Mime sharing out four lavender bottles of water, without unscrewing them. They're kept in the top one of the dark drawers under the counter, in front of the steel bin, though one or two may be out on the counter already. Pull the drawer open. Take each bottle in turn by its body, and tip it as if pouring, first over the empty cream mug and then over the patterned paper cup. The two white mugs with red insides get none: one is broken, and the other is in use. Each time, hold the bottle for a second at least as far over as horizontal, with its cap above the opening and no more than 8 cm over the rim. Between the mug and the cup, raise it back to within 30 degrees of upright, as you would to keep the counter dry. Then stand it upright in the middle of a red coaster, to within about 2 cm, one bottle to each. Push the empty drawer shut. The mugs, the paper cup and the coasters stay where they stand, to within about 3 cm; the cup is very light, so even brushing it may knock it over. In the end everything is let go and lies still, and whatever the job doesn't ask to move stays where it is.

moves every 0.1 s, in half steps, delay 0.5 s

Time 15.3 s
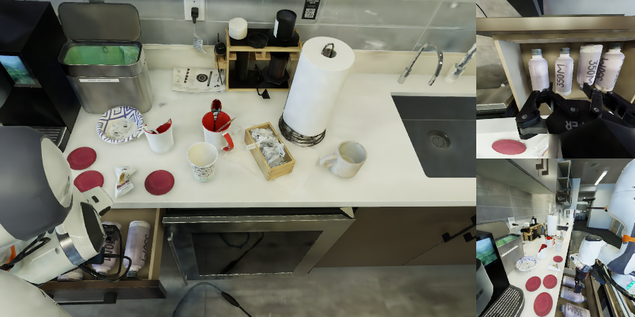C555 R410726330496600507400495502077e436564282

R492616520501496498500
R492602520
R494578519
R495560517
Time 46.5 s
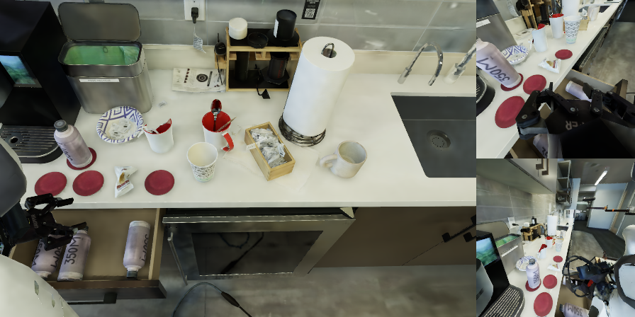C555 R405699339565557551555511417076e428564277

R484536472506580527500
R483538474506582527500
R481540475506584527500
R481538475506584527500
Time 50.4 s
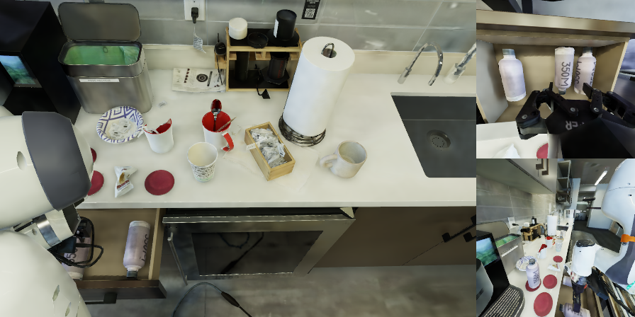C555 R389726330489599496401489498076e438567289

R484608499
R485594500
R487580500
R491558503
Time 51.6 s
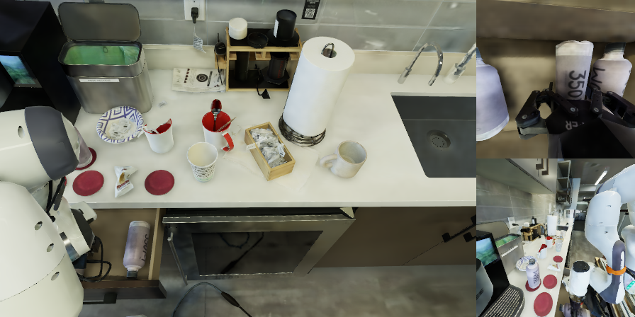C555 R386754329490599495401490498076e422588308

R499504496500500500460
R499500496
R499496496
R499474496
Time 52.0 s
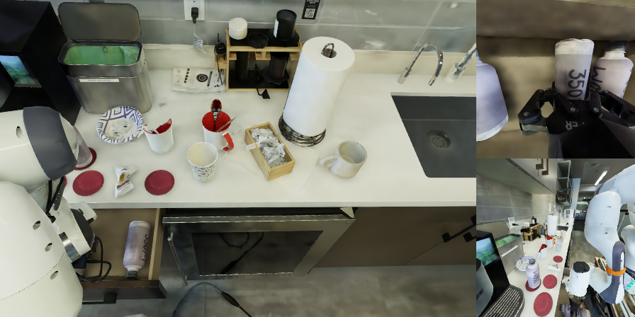C555 R386754329490599496401490498065e421588308

R502454494
R502416494
R503384490499500497490
R511352487499500491490
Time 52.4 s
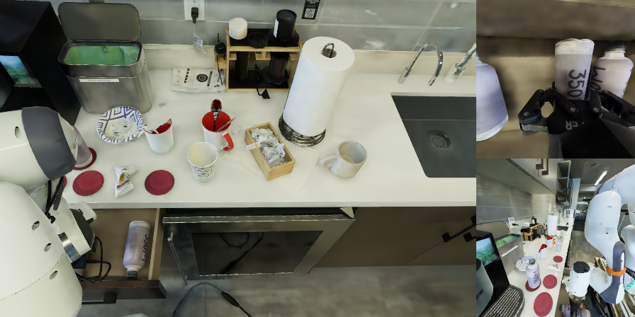C555 R386754329490599496401490498065e421588308

R519334487498500485490
R526324485498500479490
R529322482500500475490
R530328478500500473490
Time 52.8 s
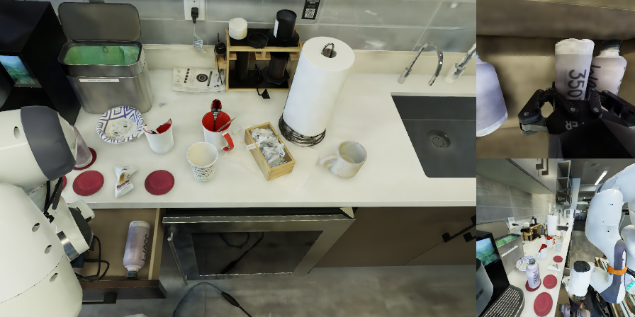C555 R385752330489599497401489498065e422587307

R531336476500500475490
R531360476501502477490
R527380479500502481490
R523412480498502485490
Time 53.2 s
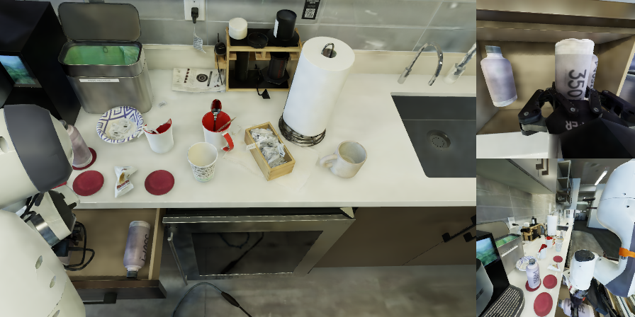C555 R383732331494600497400494498065e430572292

R517436480497502489490
R512460483496502492490
R507474483
R505482485
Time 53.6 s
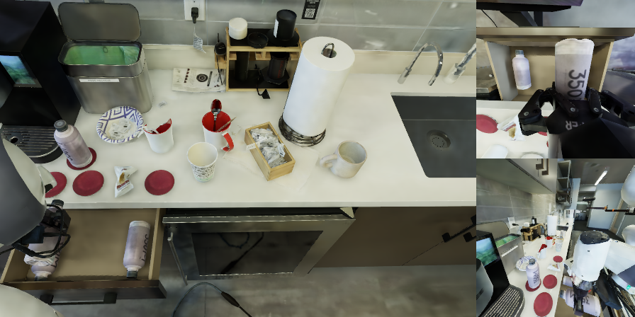C555 R384710331505600498400505498065e434561272

R505486485
R505486485
R505486485
R504486489
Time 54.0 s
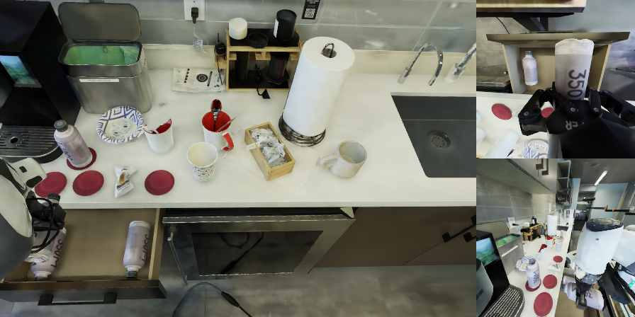C555 R386702331510600499400510498065e436559264

R504488495
R504492499
R506496502
R504502501
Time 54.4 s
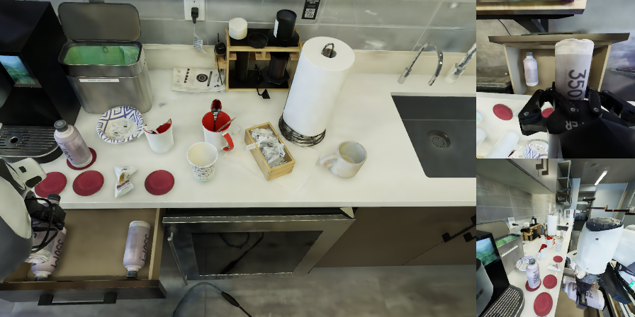C555 R386702330510599497401510499065e436558263

R504504501
R502504501
R501504498
R499504497
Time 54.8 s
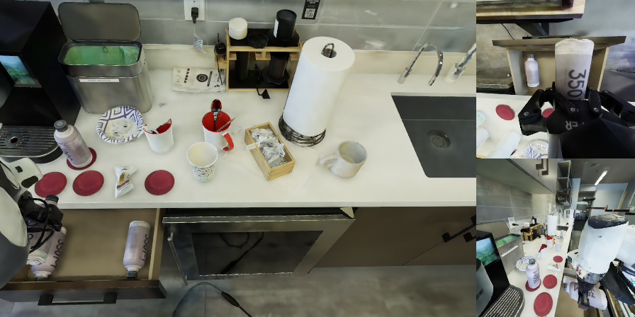C555 R386700328511599497401511499065e436558261

R499504497
R499504497
hold
hold
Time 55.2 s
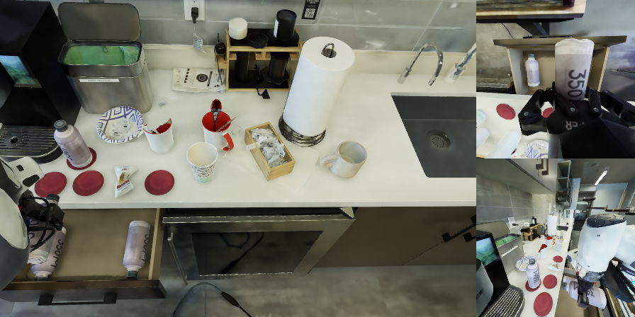C555 R387700329511599497401511499065e436558261

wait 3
R515498505503502499490
R532494510506506495490
R579482521511514485490
R624468533519520474490
R661454540523528465490
R682444542527532462490
R689438540529534461490
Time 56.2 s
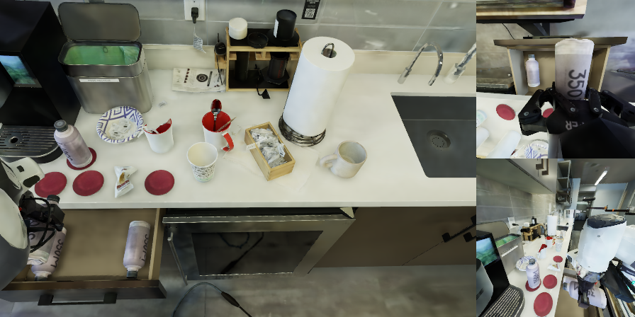C555 R387700328511599496401511499065e437558261

R689438538530534459490
R687438538530534459490
R685440537530534459490
R683440536531532461490
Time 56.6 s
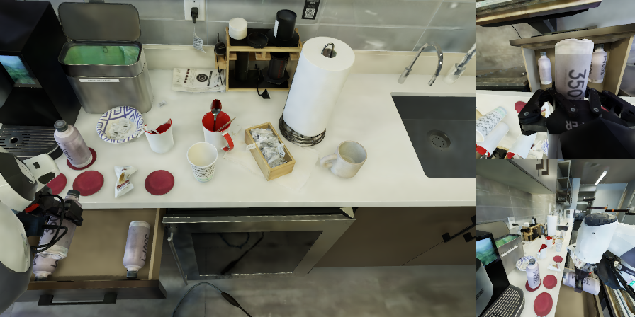C555 R402698333522598500403521508065e438557257

R683442538531532461490
R683444536533532462490
R682446536533530460490
R680448535535530463490
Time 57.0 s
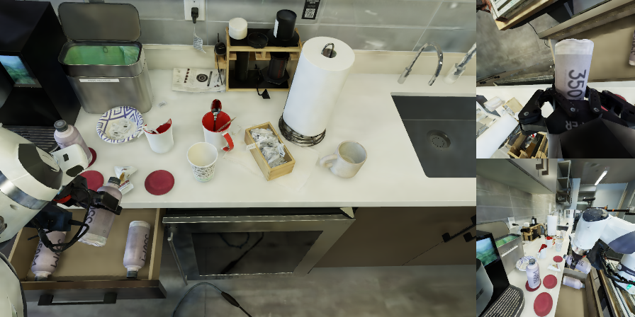C555 R430691339540591506411538526065e440557250

R678450535535528463490
R675452536537526463490
R674454540539526464490
R673460544538524466490
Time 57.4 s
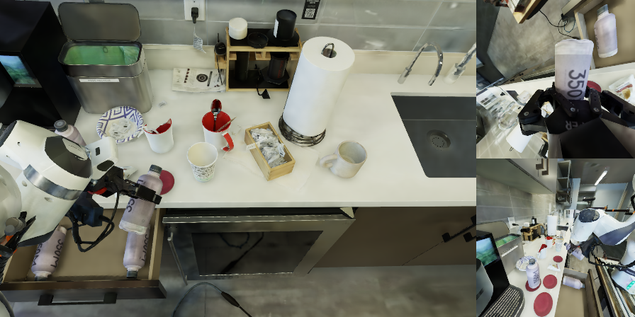C555 R453685344556582509423548543065e440557247

R674464548539524468490
R675468551539522468490
R675472551542522467490
R675476551542520467490
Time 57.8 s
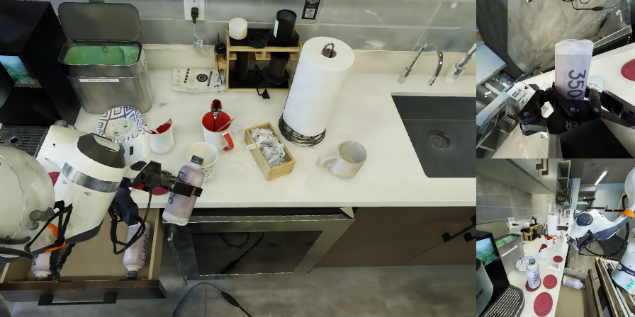C555 R481678348572568512440553560065e440557249

R676480553544518468490
R676480553544518468490
R678482554544518468490
R676484555541516469490
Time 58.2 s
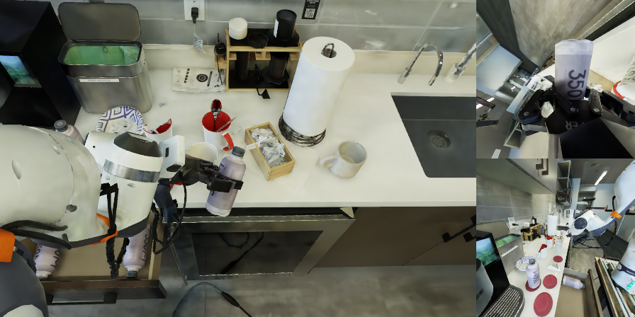C555 R511670351586549513461549578065e444557257

R675486557537514470490
R666496558522510476490
R657504560506508481490
R638516560482502492490
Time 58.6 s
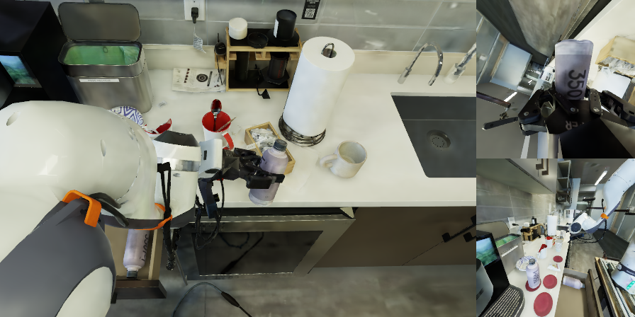C555 R534665355594533511476539589065e452558266

R626522560461498498490
R612532562441492509490
R606538564428488515490
R600542561420490521490
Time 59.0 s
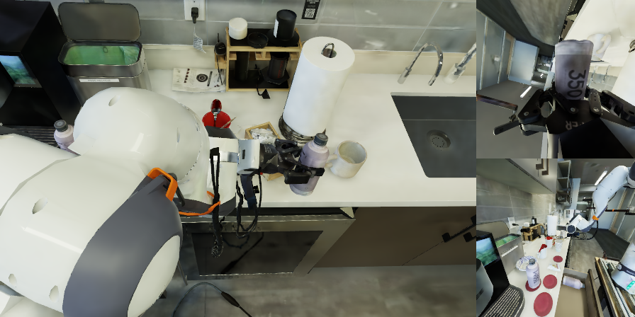C555 R562661359599516505491526596065e464564279

R597544558418490522490
R584546553416492522490
R575548549416490522490
R558548541416492522490
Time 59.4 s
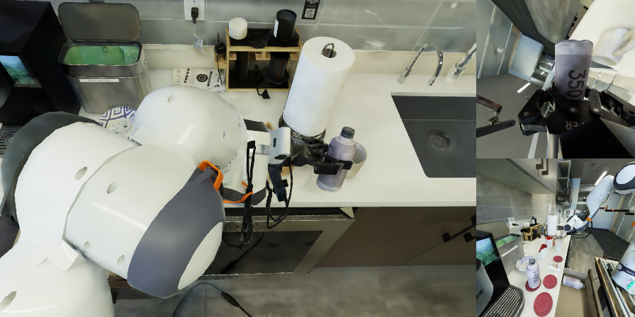C555 R579662364599516500493545589065e473570287

R546546535416492522490
R531542527416494520490
R522538517415494517490
R513530512424496514490
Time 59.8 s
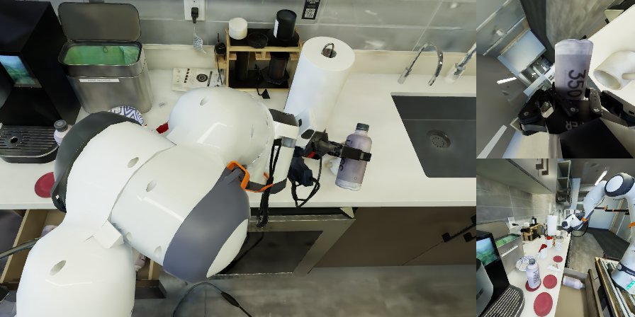C555 R592666369596525493484576563065e480577292

R507526513434496511490
R506518514452498506490
R506512514466498502490
R506506514479498500490
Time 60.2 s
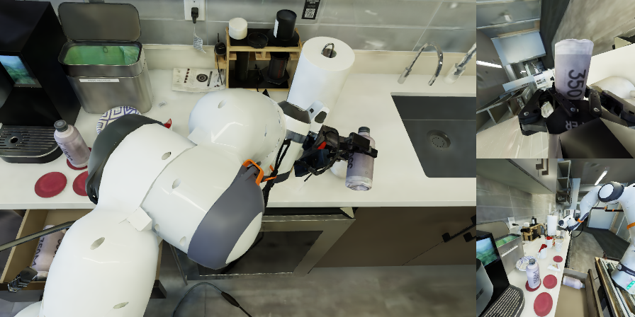C555 R597672370593532483473593526065e485583297

R507502513488498498490
R507498513493498496490
R505498512495500496490
R505498512
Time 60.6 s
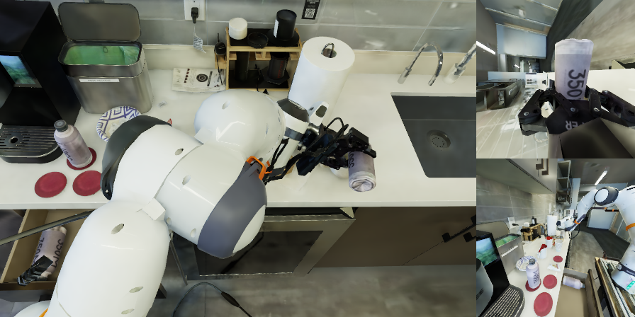C555 R598676370591533474465594496065e486588301

R503500511
R501502509
R501502504
hold
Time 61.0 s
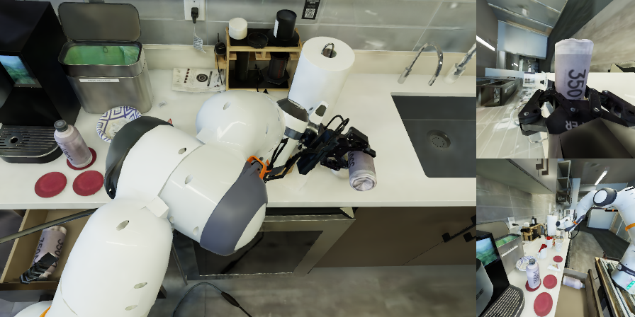C555 R598676370591532473464593491065e486590302

hold
hold
hold
hold
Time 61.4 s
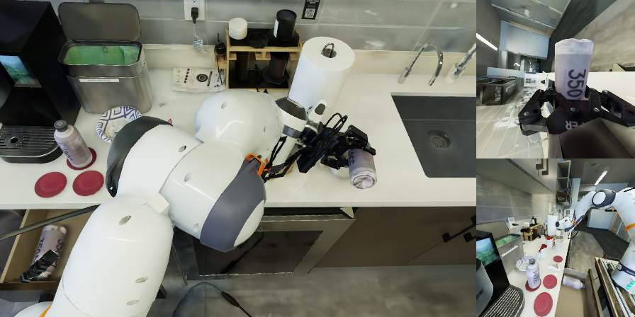C555 R598676372591530472466593489065e486591304

hold
R498496499509498499490
R499494502518498497490
R501486504540498492490
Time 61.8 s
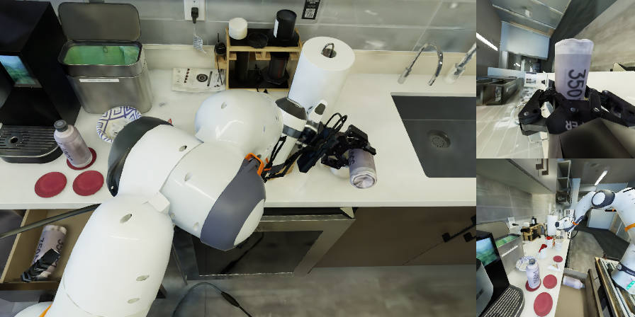C555 R599676372591530472466593489065e486592304

R500480508558498489490
R497472510574496485490
R490470505583494484490
R469466499586492485490
R447466494586490487490
R416464488585490489490
R390460484585488491490
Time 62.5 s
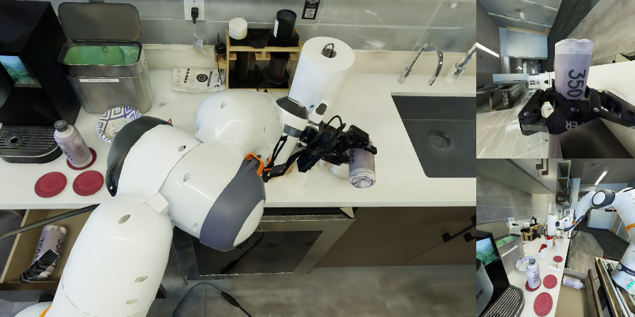C555 R599675374592530476470595506065e486590303

R361456482584486493490
R341454480583484495490
R329452478581482494490
R324450472581482494490
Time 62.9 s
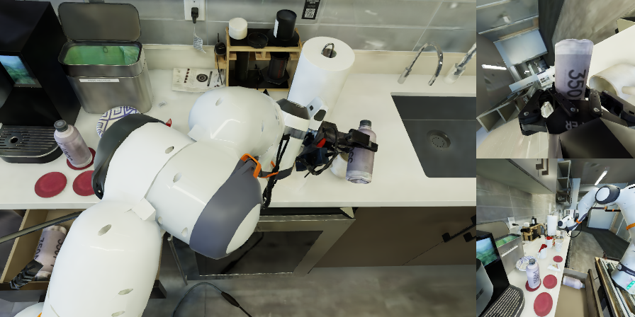C555 R598670376595528489479587544065e483585299

R325446468580484492490
R326444467580486492490
R329454465565486493490
R331462464547484496490
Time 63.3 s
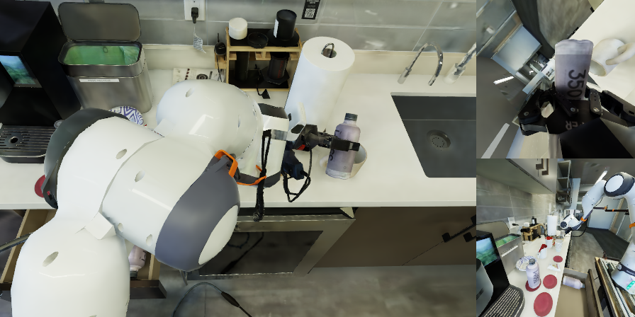C555 R582665377597524504481563575065e475575293

R334484463510484503490
R337500457480486510490
R338514454453488515490
R338520456438486516490
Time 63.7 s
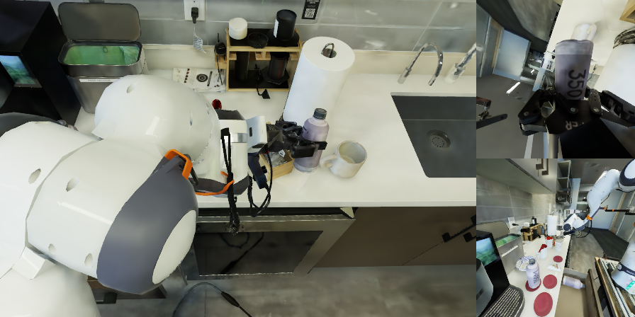C555 R559658376597516517479530593065e465566284

R339526458431484520490
R340528461426484521490
R348528463426484521490
R354530465424484520490
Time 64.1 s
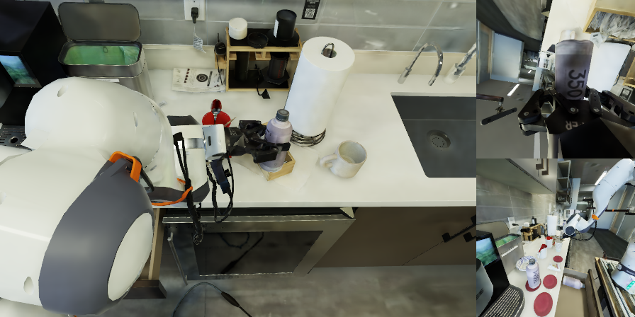C555 R535658374596517523473525593065e456562276

R374528467424484520490
R394522469423488518490
R424514476422490515490
R445512481420492515490
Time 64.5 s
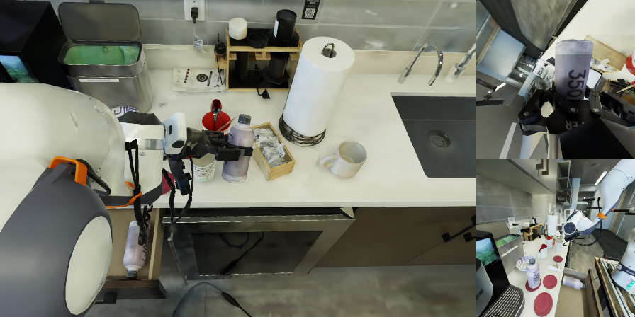C555 R511662370592534518466552578065e449559270

R468514488418494514490
R485516493419496512490
R494516498427498511490
R496516501438500510490
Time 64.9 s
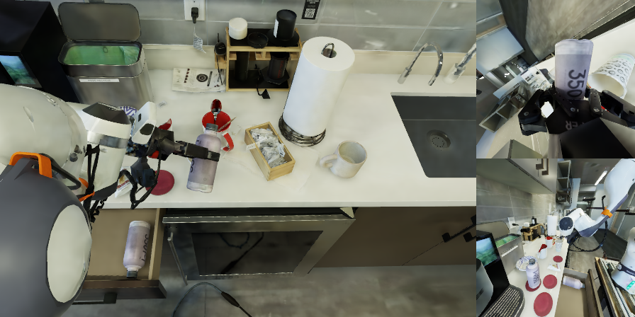C555 R493667366587548509455571554065e446559268

R497512503454500507490
R496508505467500504490
R496502505480500502490
R496496505489500501490
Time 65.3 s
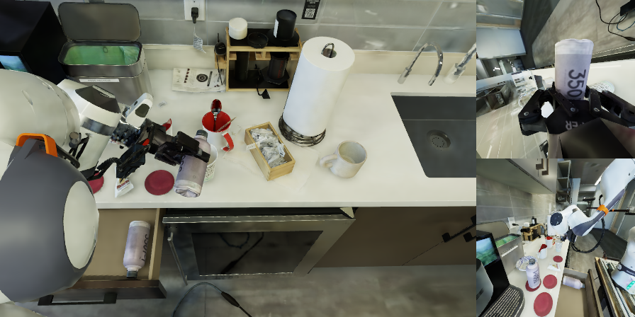C555 R486668361583555488447583517065e446560274

R497494503
R497492501
R497492501
R497492501
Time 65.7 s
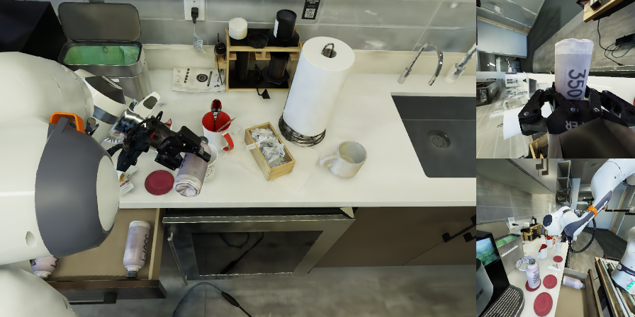C555 R486671361580554475444582497065e447563282

R499494502
R499496502
hold
hold
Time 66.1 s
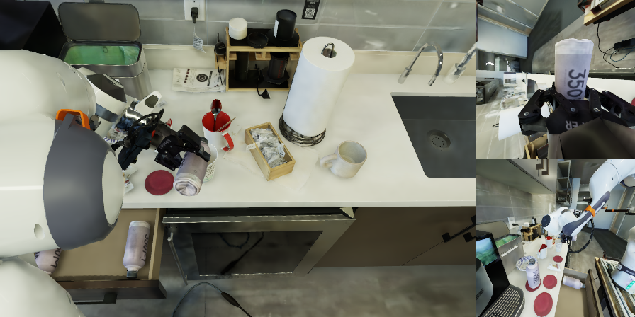C555 R486671361580554473443582494065e448564284

hold
hold
hold
R503500503509500499490
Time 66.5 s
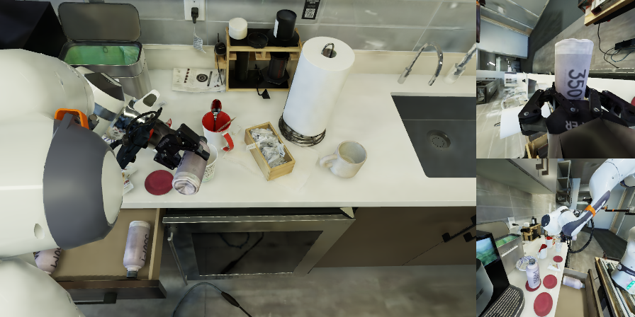C555 R485670361580553473443582494065e447564284

R503498505518500497490
R503494509540500494490
R504492514562498490490
R501486511578496487490
R497482501586494485490
R476482495588492488490
R457482489589490490490
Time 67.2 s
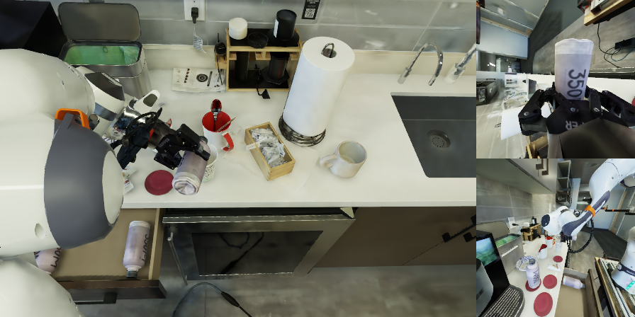C555 R485670361580553473444583497065e447564283

R426484483588486494490
R401486482587482498490
R373486477584480499490
R357488474583478503490
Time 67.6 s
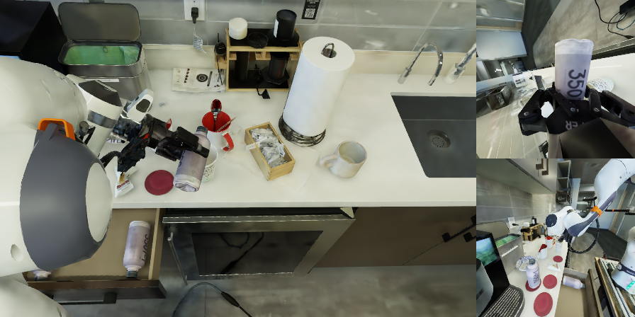C555 R485669366584554491450582526065e446561277

R348490476580474504490
R350490476579474504490
R352490479572472504490
R352494485568470503490
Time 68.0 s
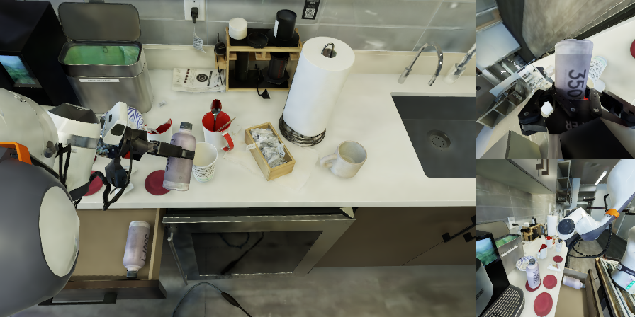C555 R477668367586549513452570553065e443559268

R347502492561466505490
R343514499555462507490
R337526506544458507490
R333532513537454509490
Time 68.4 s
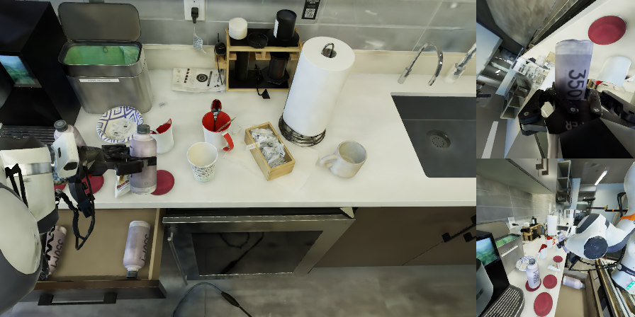C555 R451666365582537543444542572065e438558262

R327536517529450509490
R324540520525448508490
R322544520521446507490
R322546520521446507490
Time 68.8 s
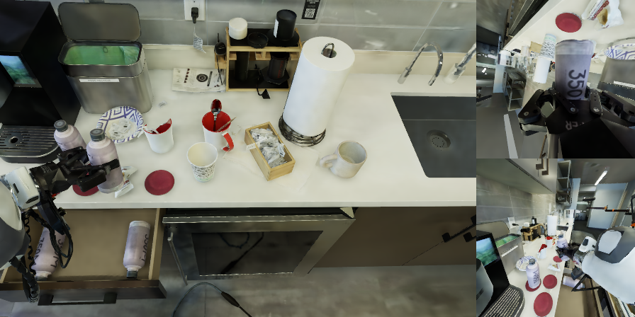C555 R427664364572521566431519570065e433559265

R334552530515454507490
R346558542511464505490
R396576537505478504490
R442592526503490503490
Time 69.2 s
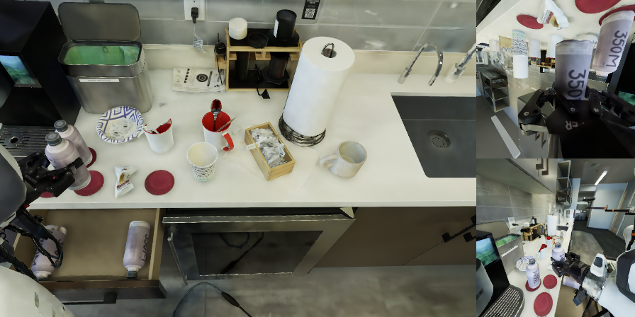C555 R405666366556512582417508555065e429562274

R476588511
R487576502
R488550498e485536535
R489528496502494501490e492520518
